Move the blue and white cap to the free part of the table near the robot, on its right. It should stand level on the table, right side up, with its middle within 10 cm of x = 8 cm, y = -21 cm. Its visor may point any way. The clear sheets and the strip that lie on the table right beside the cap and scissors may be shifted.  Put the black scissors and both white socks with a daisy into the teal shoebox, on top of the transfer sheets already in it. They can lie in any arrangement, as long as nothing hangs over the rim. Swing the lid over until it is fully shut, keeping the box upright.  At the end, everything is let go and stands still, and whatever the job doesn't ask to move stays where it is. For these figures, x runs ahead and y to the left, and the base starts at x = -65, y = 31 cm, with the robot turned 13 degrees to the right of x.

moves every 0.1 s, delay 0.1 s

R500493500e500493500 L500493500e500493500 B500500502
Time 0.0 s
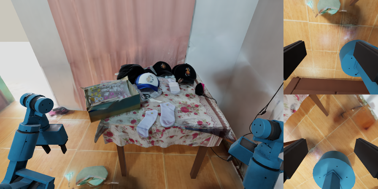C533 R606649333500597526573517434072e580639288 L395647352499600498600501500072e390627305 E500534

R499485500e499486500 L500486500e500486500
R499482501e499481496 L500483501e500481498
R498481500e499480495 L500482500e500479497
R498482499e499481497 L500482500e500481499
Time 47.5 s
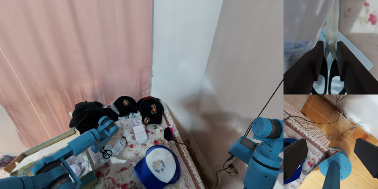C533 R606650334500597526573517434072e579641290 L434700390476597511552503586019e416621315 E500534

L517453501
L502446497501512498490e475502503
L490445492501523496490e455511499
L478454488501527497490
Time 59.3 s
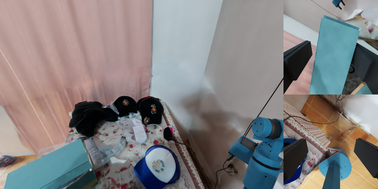C533 R606650334500597526573517434072e579641290 L369658301588493547527588462055e371652243 E500534

L487499491
L485499489
L484498488
L480492485
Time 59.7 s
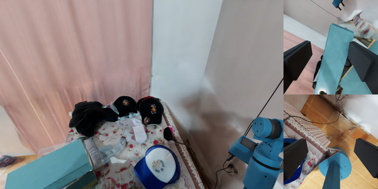C533 R606650334500597526573517434072e579641290 L363658297588493547528588462055e365650240 E500534

L476487482e476488484
L477486483e477488483
L481488485
L489493492
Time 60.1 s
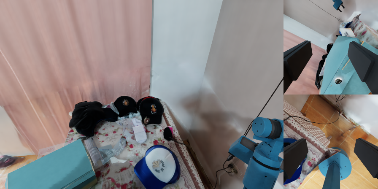C533 R606650334500597526573517434072e579641290 L354653290588493547527589462055e358646236 E500534

L497498498
hold
hold
hold
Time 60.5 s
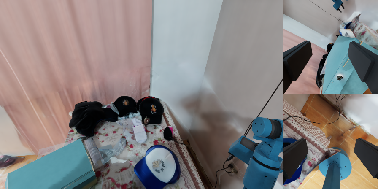C533 R606650334500597526573517434072e579641290 L353652290588493547527589462055e356645235 E500534

hold
hold
hold
hold
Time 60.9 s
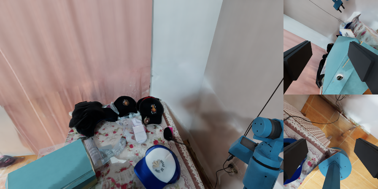C533 R606650334500597526573517434072e579641290 L353652290588493547527589462055e356645235 E500534

hold
hold
hold
hold
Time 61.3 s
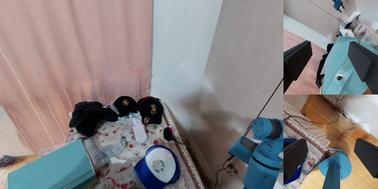C533 R606650334500597526573517434072e579641290 L353652290588493547527589462055e356645235 E500534

hold
hold
hold
hold
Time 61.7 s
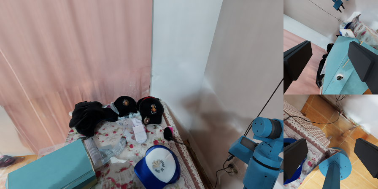C533 R606650334500597526573517434072e579641290 L353652290588493547527589462055e356645235 E500534

done
